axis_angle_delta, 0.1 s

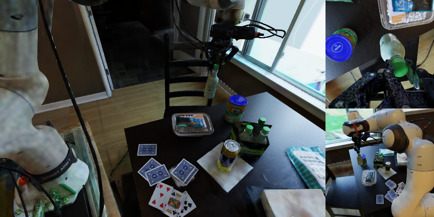R 675 17 313, -2 3 -100, -76 65 4, 26. Camera 161 -405 629, 38 66 -65, 85 -52 -3

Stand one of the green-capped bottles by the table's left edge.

position: 0.1 1.2 -3.9; rotation: -0.80 -0.44 -0.40 2.3; gripper: 0.0
